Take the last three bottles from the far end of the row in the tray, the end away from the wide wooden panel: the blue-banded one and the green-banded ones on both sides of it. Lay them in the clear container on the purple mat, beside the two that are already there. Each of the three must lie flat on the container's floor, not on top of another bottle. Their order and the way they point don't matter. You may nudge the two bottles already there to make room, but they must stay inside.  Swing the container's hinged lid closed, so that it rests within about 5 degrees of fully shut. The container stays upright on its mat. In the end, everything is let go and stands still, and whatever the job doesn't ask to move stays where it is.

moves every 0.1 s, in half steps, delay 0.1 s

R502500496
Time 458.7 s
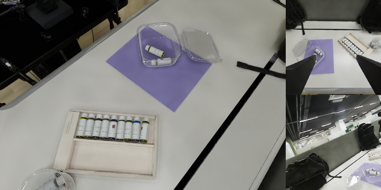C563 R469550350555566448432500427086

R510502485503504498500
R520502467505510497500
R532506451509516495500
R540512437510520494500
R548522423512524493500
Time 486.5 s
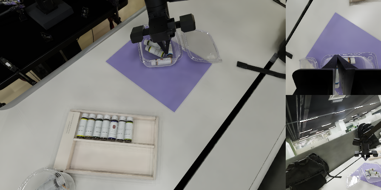C563 R520607336527590465404529502000

R377554259474514515500
R362550284477514516500
R373540336483512515500
R416526401489508509500
R467510464495502503500
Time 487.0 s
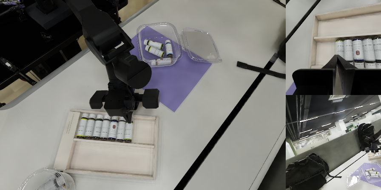C563 R491619285512584447402520508000

R497504495
hold
hold
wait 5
R500508500
R498516501
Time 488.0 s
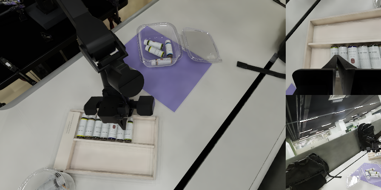C563 R489620283512583445402519508000

R498522501501500502500
R498524501
R499516498
R499512498
R511504498
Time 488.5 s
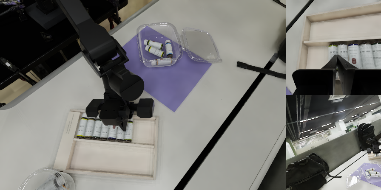C563 R489624283511583446402519508000

R519504501
R523502500
R523502500
R525502499
R523504500
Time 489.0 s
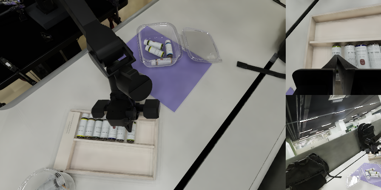C563 R493624282512583445402519508000

R513496502
R504488502
R492490510505498504530
R485492518509498507530
R488498514506500506524
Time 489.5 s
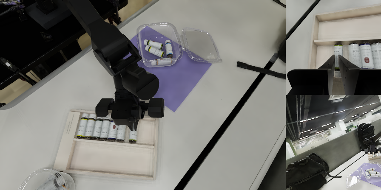C563 R495623283510584447402517508017

R496500505
R500510500
R502518499
R504524500
R504528500
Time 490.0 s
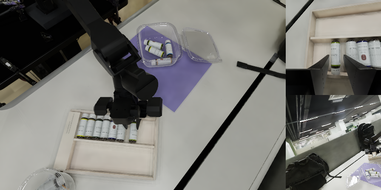C563 R494625284509585448402515508030

R503520501
R500512500
R501506502500500500492
R501504502500500500492
R500502500500500500476
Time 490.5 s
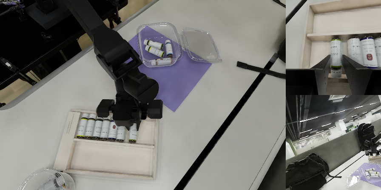C563 R495628284509585448402515508023

R500502500500500500479
R500500500500500500481
R498502501500500500482
R499500498500500500482
R496494500
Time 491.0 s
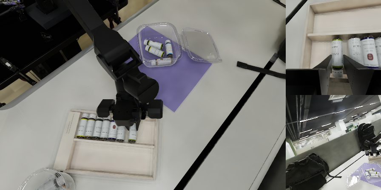C563 R495628284509585448402516508019

R494484501
R493476500
R496470500
R494468501
R492462502
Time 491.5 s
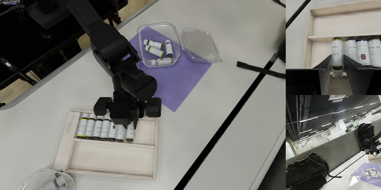C563 R493624284509585449402515509019

R489454502
R488446503
R494422522504490502490
R506402545508480505490
R516398567510470506490
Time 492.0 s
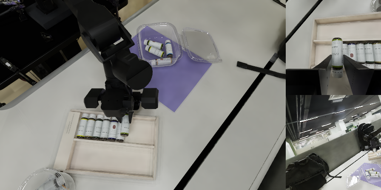C563 R491611287509587451401513505019

R520404577511468503490
R511446549506482503490
R502478515
hold
hold
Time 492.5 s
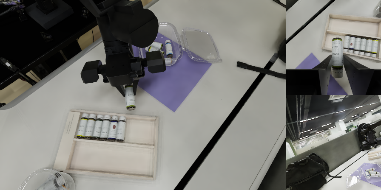C563 R494596298514590458401511490019

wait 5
R508504509503494501490
R528512537508478502490
R554522575515458505490
R572532615520438507490
R579536646525424506490
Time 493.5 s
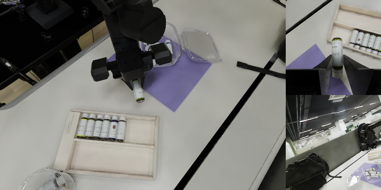C563 R500598308520592467405510472019

R577536670529416506490
R570534686530410503490
R557526692530410499490
R541518685528416497490
R525512669527424495490
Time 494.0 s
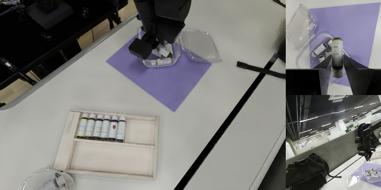C563 R517606352527596510447523419019

R512506643524436493490
R506502608519454493490
R501498564511472496490
R499500526504488500490
R499500505
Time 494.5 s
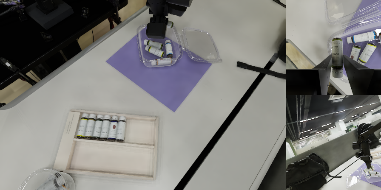C563 R519606379522591536485539409019

hold
hold
hold
R500512500500502500490
R502524499
R500530500500504500490
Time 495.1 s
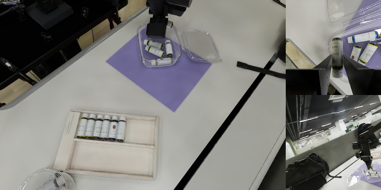C563 R519607380522591536485539409019

R500528500
R500528500502504499490
R500526500
R501528502
R501526502
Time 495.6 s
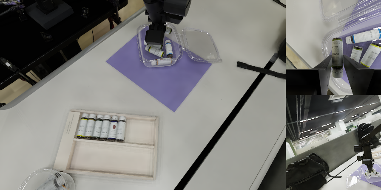C563 R519614379523591536483540410019

R500528500
R498528501
R500528500
R500528500
R500520500
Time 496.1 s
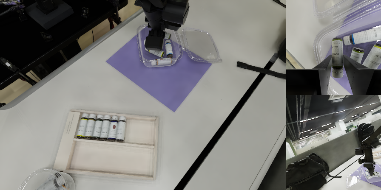C563 R519621379523591536483540410019

R500514500
R500506500500502500514
R498502501500502500509
R498502501500500500509
hold
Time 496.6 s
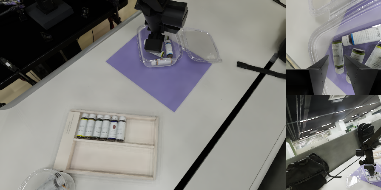C563 R519624379523591535482540410028

hold
hold
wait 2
R500482500
R498464501
R498432501
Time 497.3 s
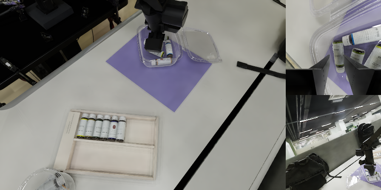C563 R519622380523591536482540410027

R498410501
R532412511490488494540
R567428523482476490540
R555438538479470487540
R522438545480472489523
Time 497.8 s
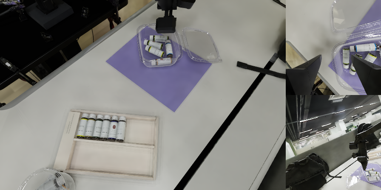C563 R527603383524592531494533406069

R505464527486484492511
R502488508495496499500
hold
hold
hold
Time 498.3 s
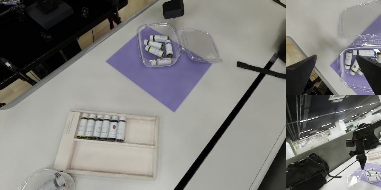C563 R528597387525593526504526404085

hold
R502502499499500498500
R508508498495496496500
R516514495489492493500
R525522495483488491500
R532530495479484487500
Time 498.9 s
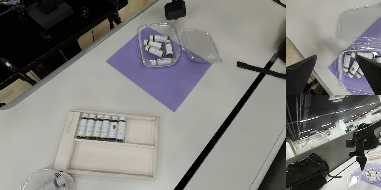C563 R530599387527593523508521403085

R537534492473482486500
R541538495469480483500
R545538494466478481500
R545538494463478480500
R546534496461478481500
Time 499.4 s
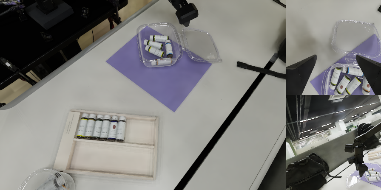C563 R540608386538592505526495404085

R546530499458478480500
R542528501458480480500
R538526505458482480500
R533518504458484480500
R529512506459486482500
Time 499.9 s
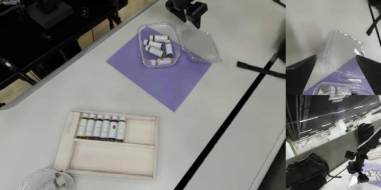C563 R550616386554582483538457418085

R523508507460488484500
R518504510463490485500
R510504513466492485500
R506500510470494488500
R501500509473496490500
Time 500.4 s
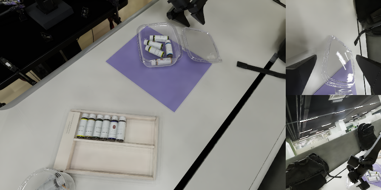C563 R554618388567565465538429440085

R500494507478496490500
R498496508482498492500
R497498506487500494500
R498498504494500497500
hold
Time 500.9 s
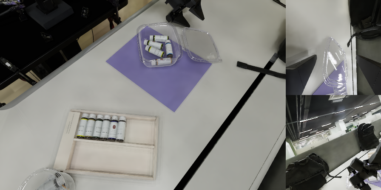C563 R554618390572554457534418454085

hold
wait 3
R504502491497500502500
R509502481494500501500
R513502474492500502500
R514502473492500502500
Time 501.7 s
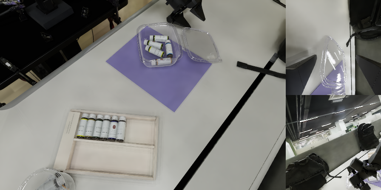C563 R555618388572553456534417456085

R515504477493498504500
R513504479493498504500
R508500479499502498500
R507496480505508492500
R503490485513512483500
